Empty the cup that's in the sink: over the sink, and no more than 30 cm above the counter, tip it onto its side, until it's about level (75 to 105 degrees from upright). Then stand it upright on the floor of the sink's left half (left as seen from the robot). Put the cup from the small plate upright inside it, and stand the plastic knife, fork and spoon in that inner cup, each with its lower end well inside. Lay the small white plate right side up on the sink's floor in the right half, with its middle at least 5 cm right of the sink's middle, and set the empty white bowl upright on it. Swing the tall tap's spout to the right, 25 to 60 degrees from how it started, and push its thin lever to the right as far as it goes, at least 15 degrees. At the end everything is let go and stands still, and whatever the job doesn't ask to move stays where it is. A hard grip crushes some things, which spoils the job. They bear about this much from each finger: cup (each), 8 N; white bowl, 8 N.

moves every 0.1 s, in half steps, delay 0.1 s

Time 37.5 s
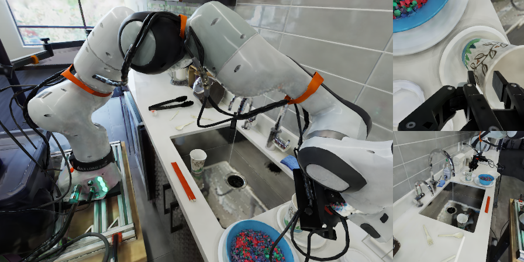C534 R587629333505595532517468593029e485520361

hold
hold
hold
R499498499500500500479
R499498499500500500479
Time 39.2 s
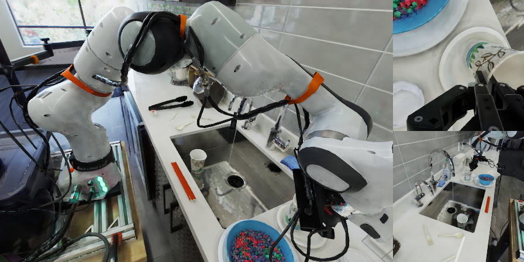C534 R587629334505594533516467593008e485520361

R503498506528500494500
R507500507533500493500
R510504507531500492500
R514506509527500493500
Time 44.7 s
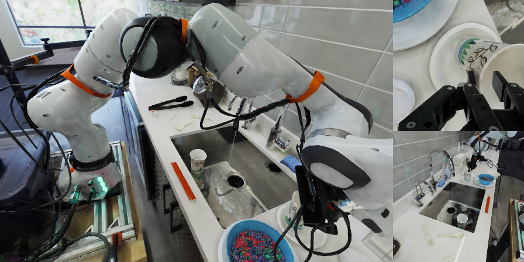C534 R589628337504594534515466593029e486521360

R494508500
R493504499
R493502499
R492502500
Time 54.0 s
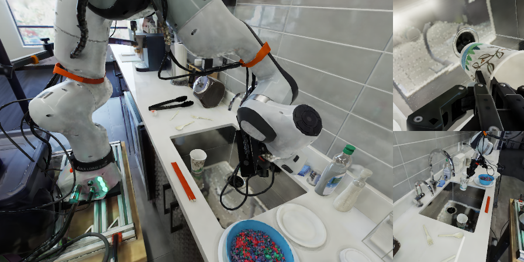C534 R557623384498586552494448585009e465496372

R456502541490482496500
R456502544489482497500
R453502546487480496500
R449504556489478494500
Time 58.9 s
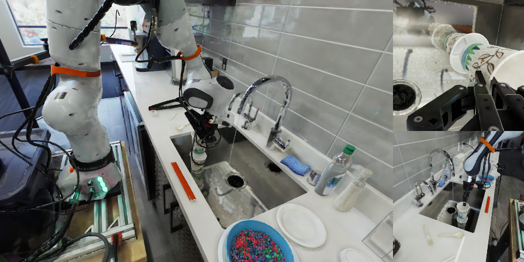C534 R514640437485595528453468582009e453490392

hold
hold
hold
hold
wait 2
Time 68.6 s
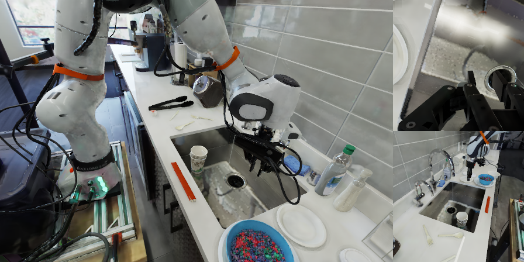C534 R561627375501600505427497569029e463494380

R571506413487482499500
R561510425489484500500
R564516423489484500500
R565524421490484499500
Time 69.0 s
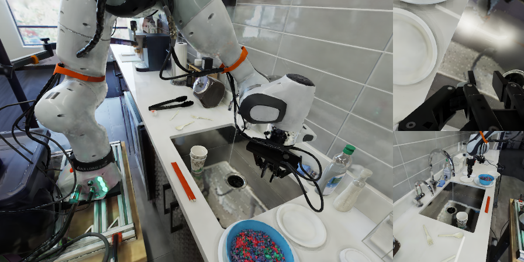C534 R568624366504600502424502565029e466496378

R568528418489482497500
R560530424489484500500
R550544439490486501500
R538556456493490501500
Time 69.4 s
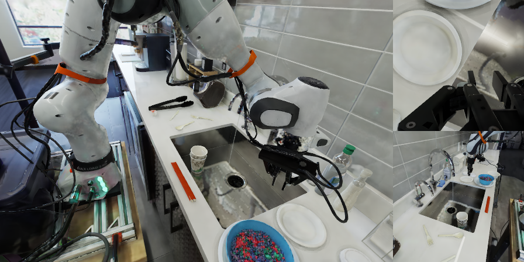C534 R574624359506600499422505562029e469499377

R530562468494490503500
R527560470494492503500
R527556470494492500500
R527550470496492499500
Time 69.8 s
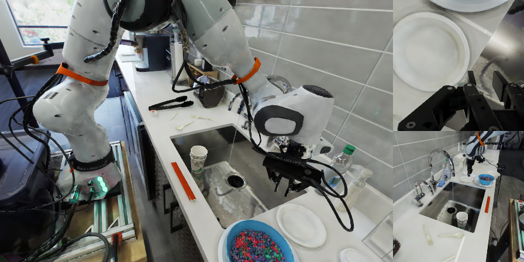C534 R577629355505600498420505560029e473503376

R526548472496492499500
R524546473496492499500
R526546475496492499500
R523542477496492499500
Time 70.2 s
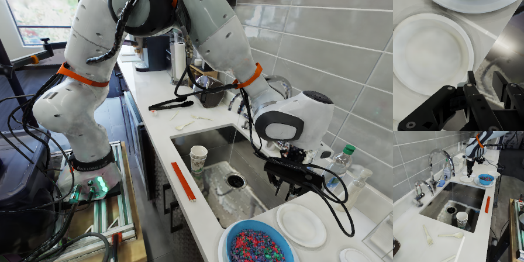C534 R578632354505600498420505560029e475505375

R521536479496492499500
R520532480496494499500
R520528480496494499500
R517528480496494499500
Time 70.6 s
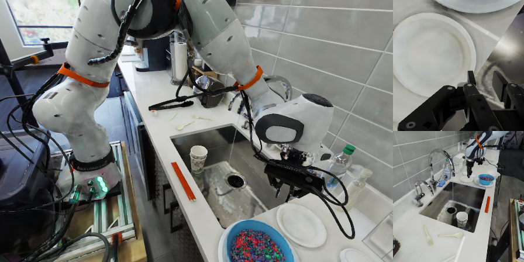C534 R578633354505600497420506560029e476506375

R517528480496494499500
R514528483497494500500
R511520489
R508510497
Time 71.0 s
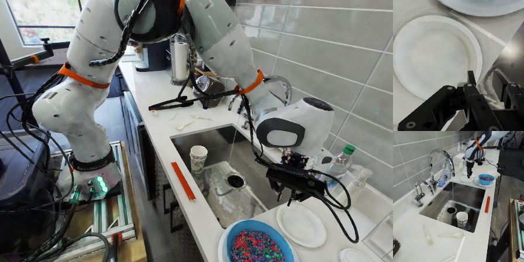C534 R579635352506600496419507558029e478507375

R506500503
R501494504
R499492504
R494494503
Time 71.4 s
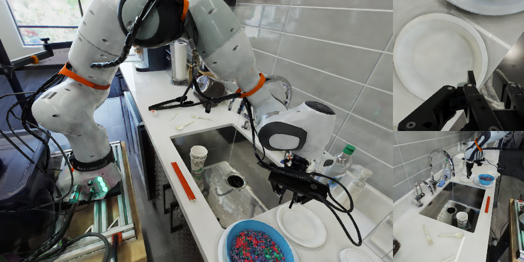C534 R581637351506600496418507557029e479509374

R493496501
R492496500
R492496500
R492496500
R493496501
R492496503
R492496503
R492498503
R492498503
R493500501
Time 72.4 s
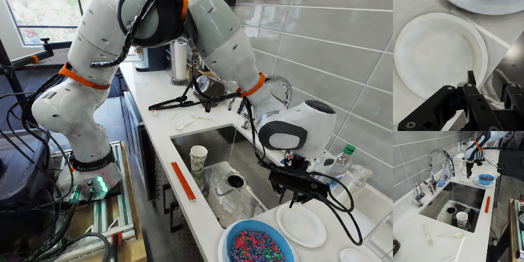C534 R581637351506600496418507557029e479509374

R496500501
hold
hold
hold
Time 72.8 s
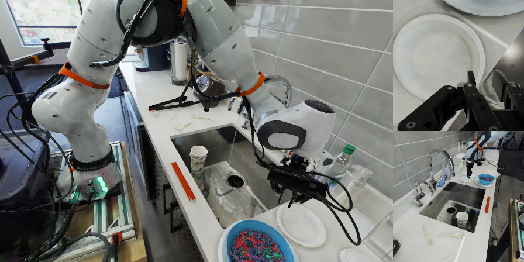C534 R580636351506600496418507557029e479508374

hold
R501522501500500500514
R503542500500500500514
R503542500500500500510
R508552497
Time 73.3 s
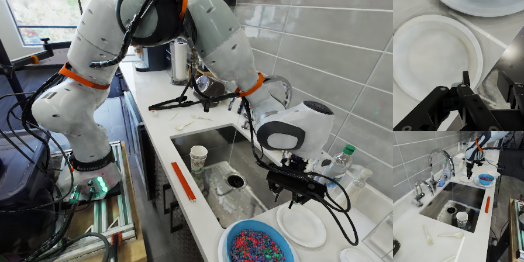C534 R580637352505600496418506557041e479508374

R516556496
R518556496
R521552496
R523546494500502494500
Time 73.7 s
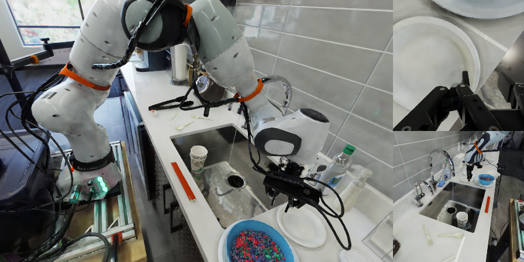C534 R578644352503600496418505557042e481511374

R523540494500502494500
R525536494500502494500
R525532494500502494500
R525532494500502494500
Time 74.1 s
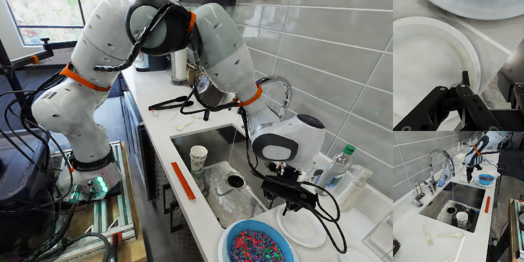C534 R578647352503600496418505557042e482513374

R528532494500502494500
R528528494500502494500
R528524494500502494500
R528520494500502494500
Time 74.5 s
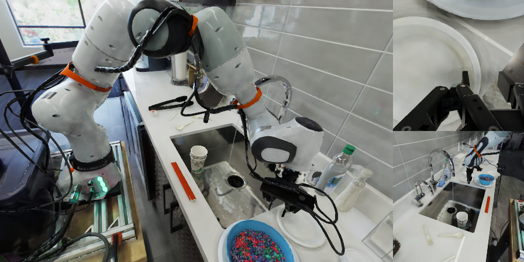C534 R577649352503600496418505557042e483514374

R528518494500502494500
R524516496
R517512497
R510508499
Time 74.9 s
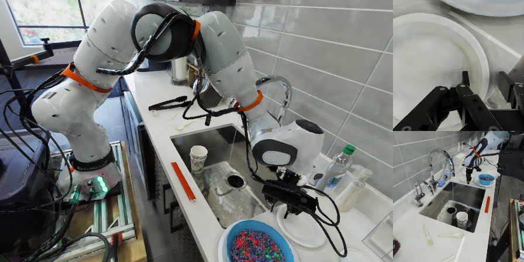C534 R580651351505600495418507557042e485516373

R504504501
R499504501
R497504503
R497504503
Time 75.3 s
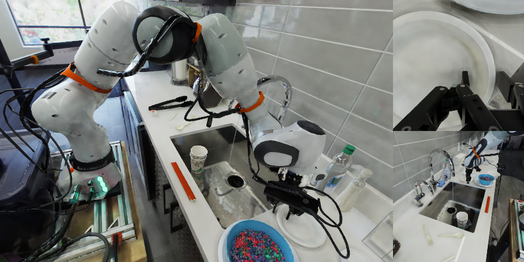C534 R581651351506600495418508557042e485517373

R497504503500502500460
R497504503500500500460
R496504501500500500462
R494506500500500500471
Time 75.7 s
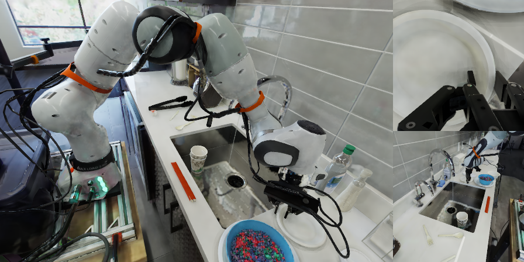C534 R582651351506600496418508557025e485517373

R494506500500502500480
R493506499500502500480
R492506500501500501480
R492506500
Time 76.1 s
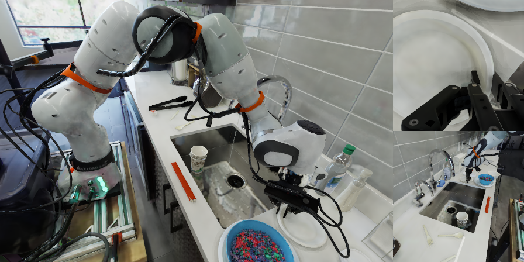C534 R582651351507600496418508557020e485517373

R492506500
R492506500
R492506500
R492506500
R492504500
R492504500
R492502500
R492488500496500496490
R492476500492500489490
R489460500487500484490
R480446503483498483490
R475432503480498483490
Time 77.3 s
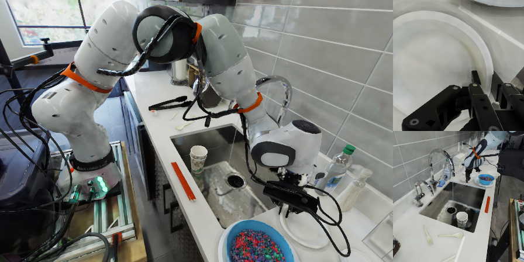C534 R584651351513599494420514558018e485516374

R469422503479498482490
R467418501480500480484
R465418501480500480486
R462420501480500480488
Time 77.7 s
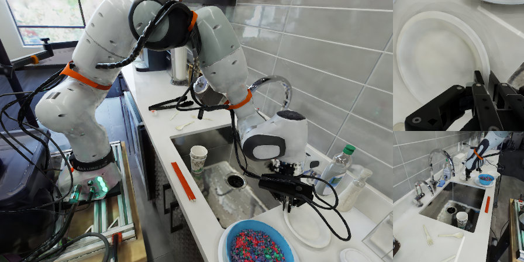C534 R585644351524596485422528556011e481511379

R463420503480498480490
R463436505487498487491
R465452504492500494493
R469464503496500499493
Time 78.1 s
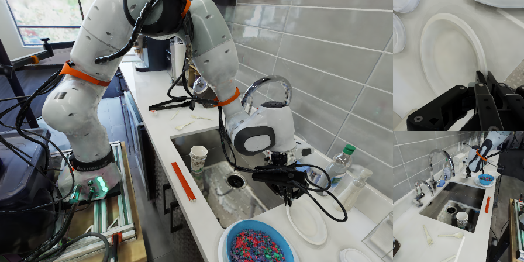C534 R584637351533592478425540553007e478507385

R475468497497500500493
R477470497
R479470498
R482472501
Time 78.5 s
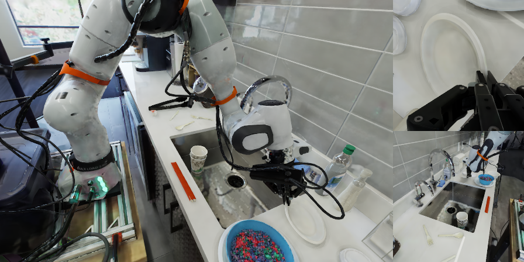C534 R583636351533591477426541553007e476506386

R486478506
R490488504
R494498503
hold
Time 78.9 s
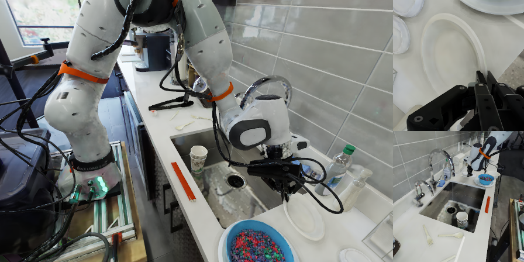C534 R580632352534591477426541553007e473503386

R503506497
R506506497
R506504497
R506504497
R506504497
R506504497
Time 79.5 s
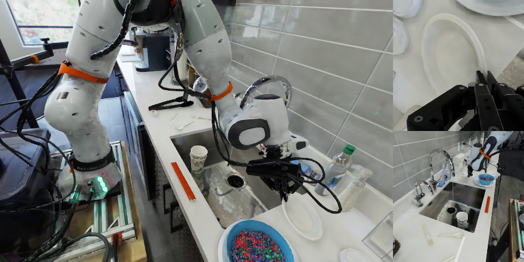C534 R580632352533591477425541553007e473502386

R508502497
R508502497
R508502497
R506504497
R504504499
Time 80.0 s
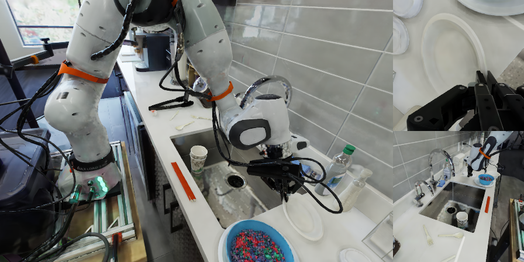C534 R580632352533591476425541553007e473503386

hold
hold
hold
hold
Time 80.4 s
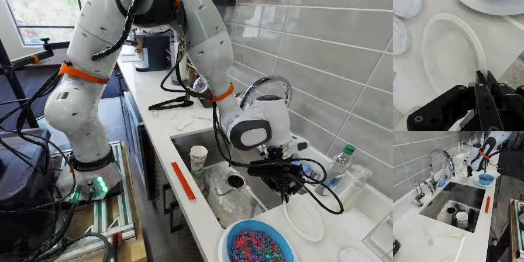C534 R581633352533591476425541552007e474503386

hold
R490484524499504499493
R483468548497508497493
R470446586496514496493
R456430617496518496493
R444428623497520497493
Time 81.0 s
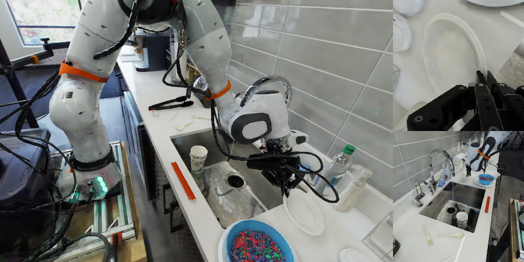C534 R581629357534590472429544555007e471502392

R440430613500518497493
R439438594500518497493
R447456558501512499493
R442468555500514500493
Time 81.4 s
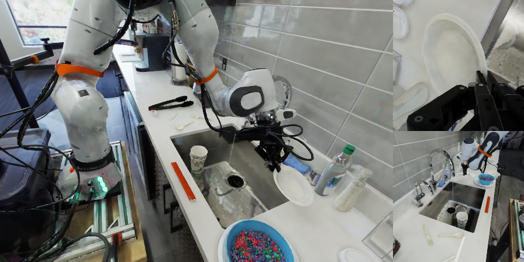C534 R577620374534588466435547560007e462498402

R435476559499516499493
R428476572497520497493
R439484563500514497493
R429504556501516499493
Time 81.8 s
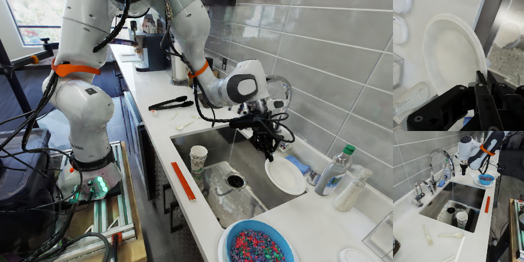C534 R571616382532586461442551564007e456495406

R419522541500518497493
R406536536500522497493
R422530529501516499493
R424542522500514500493
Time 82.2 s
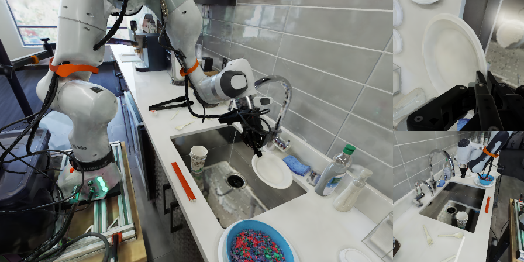C534 R563618389530585456450553568007e451494409

R426552511499514499493
R422564504497516497493
R438554503497510497493
R445562504497508497493
